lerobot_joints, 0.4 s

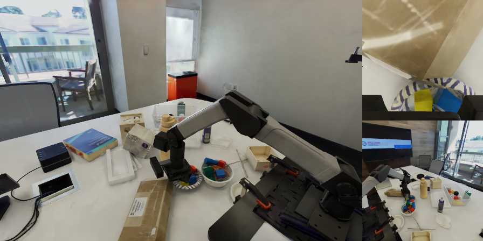R joints 21 157 116 -48 1 -54, 451 130 50, 3 0 -100, 96 -27 3, 38. Camera 45 528 621, 66 -59 -46, -66 -75 3
{"j1.pos": 20.6, "j2.pos": 156.5, "j3.pos": 116.2, "j4.pos": -48.4, "j5.pos": 0.7, "j6.pos": -53.9, "grip.pos": 51}

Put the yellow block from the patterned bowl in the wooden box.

{"j1.pos": 20.6, "j2.pos": 157.5, "j3.pos": 117.1, "j4.pos": -48.9, "j5.pos": 0.6, "j6.pos": -53.9, "grip.pos": 52}
